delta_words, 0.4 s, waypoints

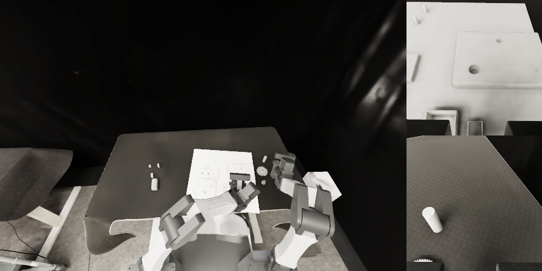R 402 836 504, 23 57 79, 96 0 -28, 10. L 156 836 384, 8 63 77, 100 -1 -10, 12. Camera 865, -1 72 70, 100 2 0

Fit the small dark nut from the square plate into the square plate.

R up 9 close 10 L right 1 up 13 away 2 tipleft 1 open 11
